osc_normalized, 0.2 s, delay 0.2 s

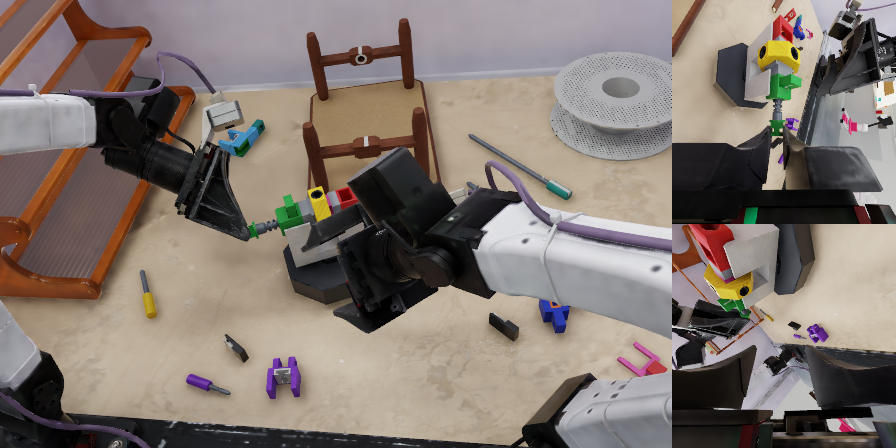R 174 -40 140, 45 54 -71, -58 -42 -69, 77. L 262 94 125, -9 -88 -47, -66 -30 69, 17. Camera -250 -196 701, 65 21 -73, 14 -98 -16

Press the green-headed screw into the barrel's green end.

[0.000, 0.000, 0.000, 0.000, 0.000, 0.000, -0.73, 0.000, 0.000, 0.000, 0.000, 0.000, 0.000, 0.91]
